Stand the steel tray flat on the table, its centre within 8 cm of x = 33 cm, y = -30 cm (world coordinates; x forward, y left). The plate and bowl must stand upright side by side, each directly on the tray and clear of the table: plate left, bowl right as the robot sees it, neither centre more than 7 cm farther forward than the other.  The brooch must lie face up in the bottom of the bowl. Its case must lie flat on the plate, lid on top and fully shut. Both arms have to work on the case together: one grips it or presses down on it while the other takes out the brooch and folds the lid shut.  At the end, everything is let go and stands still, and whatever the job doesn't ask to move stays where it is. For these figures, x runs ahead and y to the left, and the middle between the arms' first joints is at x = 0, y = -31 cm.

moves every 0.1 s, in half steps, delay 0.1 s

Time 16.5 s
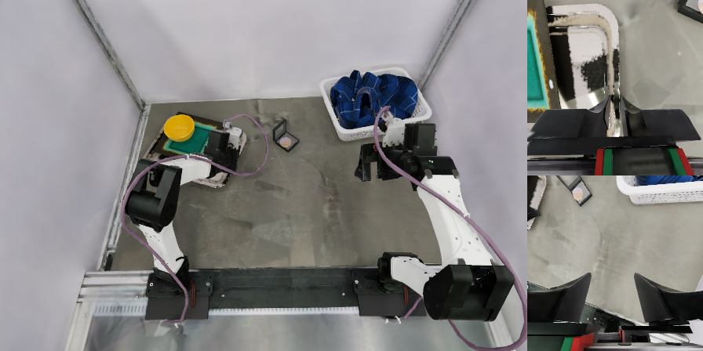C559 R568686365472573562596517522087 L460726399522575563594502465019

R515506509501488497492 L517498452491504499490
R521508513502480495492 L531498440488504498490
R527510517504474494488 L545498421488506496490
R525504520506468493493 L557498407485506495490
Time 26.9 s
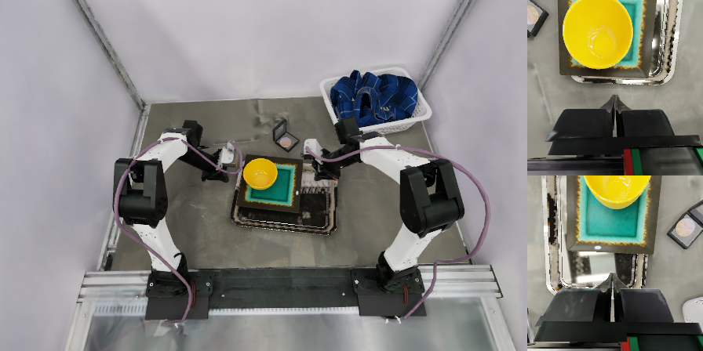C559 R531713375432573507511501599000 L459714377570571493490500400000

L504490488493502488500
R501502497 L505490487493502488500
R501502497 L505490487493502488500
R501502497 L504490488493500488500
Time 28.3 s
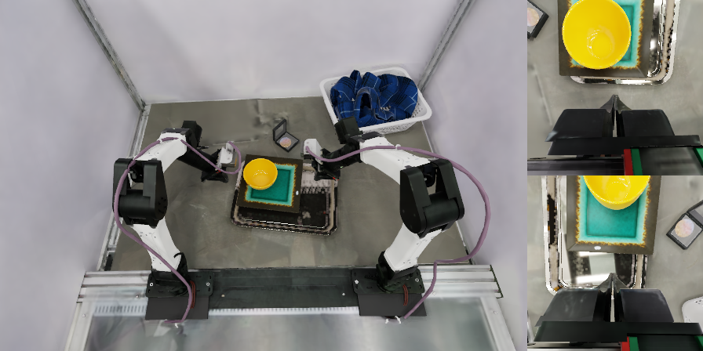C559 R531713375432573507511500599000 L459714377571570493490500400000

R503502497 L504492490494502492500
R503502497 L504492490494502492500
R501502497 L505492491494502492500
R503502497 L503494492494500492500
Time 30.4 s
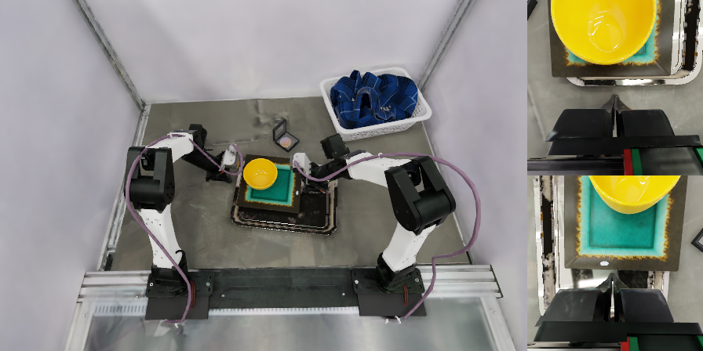C559 R522724370430571507513503599000 L460725382572569489486499401000

R474502515503506492500 L530502483496502495500
R462498518503506492500 L536500481494502496500
R456488529506506493500 L543494478494502496500
R449480534507506497500 L546492479494500496500
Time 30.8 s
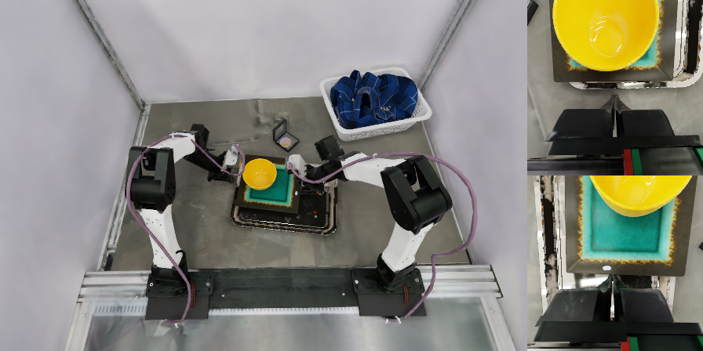C559 R518725369432573506514505599000 L463726382572569489485500401000

R445478535508504499500 L544490480494498496500
R455480532509504501500 L543486483496498495500
R455478533510502504500 L550480480497500493500
R455476532514500507500 L552478479499504492500
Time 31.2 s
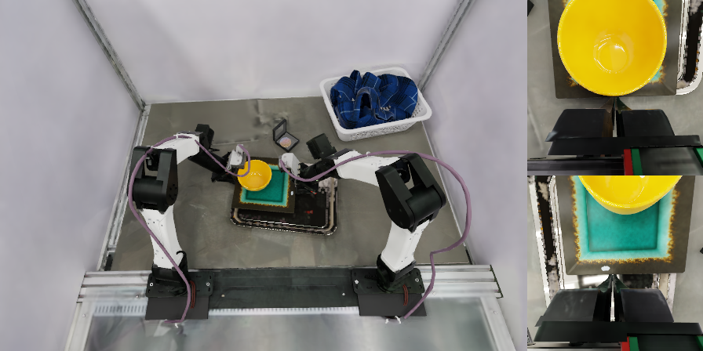C559 R515726370435576506517507598000 L464727382570570489488496401000

R455474532515498509500 L556476477500506489500
R455474532515496511500 L556476477499508487500
R455474532515496511500 L556476477500508485500
R463472530515494511500 L546476479500510485500
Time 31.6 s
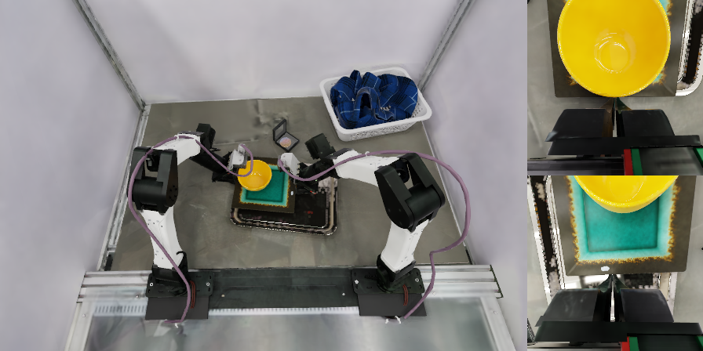C559 R515726370436577506518507598000 L464727382568572490490496401000

R473470528515494511500 L536476481500510485500
R497464525515494511500 L507476484499510483500
R522456521515494511500 L478476489499510483500
R525426520515494511500 L475446491499510483500
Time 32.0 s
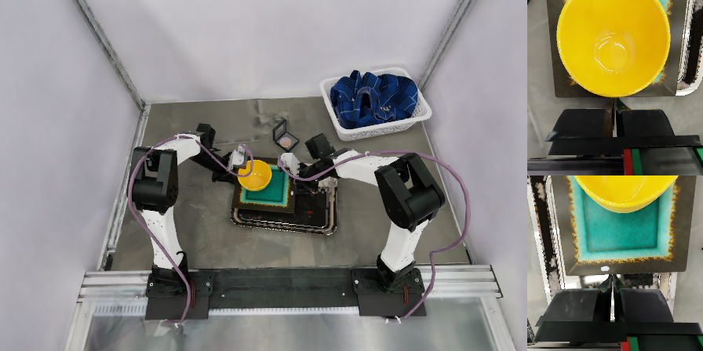C559 R515725370436576506517507598000 L464726381569571489487497401000

R524400516515496509500 L474422494498506486500
R498396522506506504514 L481418484500492489514
R469402536496514502509 L490422470499480492509
R470434532494514500507 L495440466500480494507
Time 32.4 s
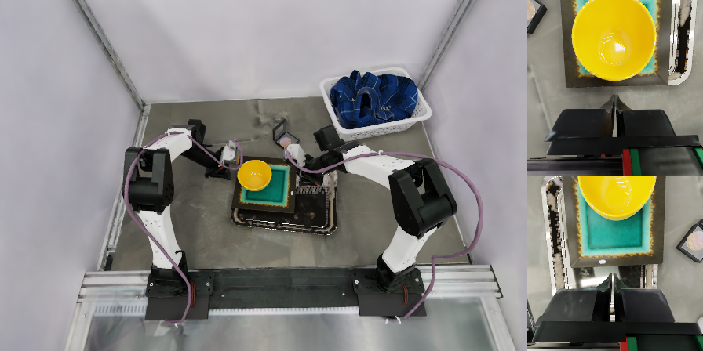C559 R516712375432572511518502598011 L459718382572569491489498401011

R463462532483520496506 L492452469500472494505
R463492532475528491509 L490468476497466493508
R463498537474530489507 L488480475495466493507
R456488546477534490510 L487474479500462494509
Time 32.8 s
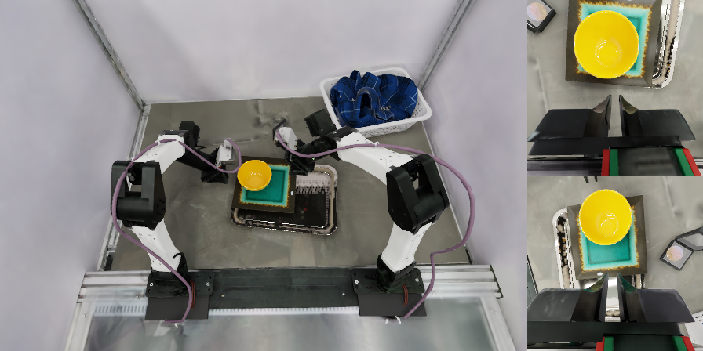C559 R508706381431572511525509596016 L458713376573568499502497400015

R456480550477536490510 L485470485502460495508
R460480551478534489507 L486474486502462495506
R458484552478536489511 L482474488503460497510
R461488546476538488510 L480478489503458497509
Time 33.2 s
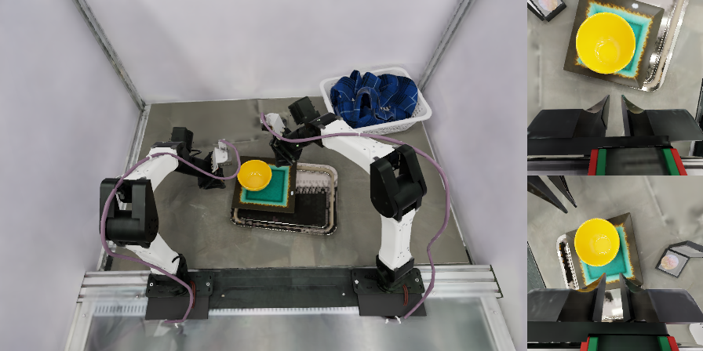C559 R498702388433573513537518591029 L456709372574567512518497402026

R464488545478536488507 L479484487502460499506
R469502536480532489500 L475480486503456501509
R479520524482528488500 L471478488503450501509
R494530511487522488500 L469480482503446501515
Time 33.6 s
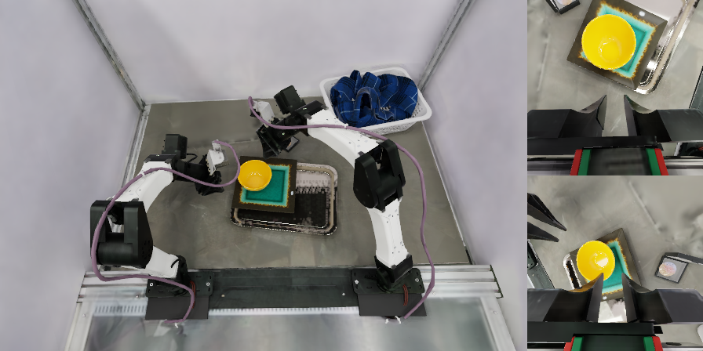C559 R491700394435574514548526584036 L454706368571566525535497406040

R502530506491516489500 L468480485503448501509
R507520506498512490500 L471484492503454501506
R509512507501510493500 L473490498501460502508
R510510509503508492500 L476496499499464503508
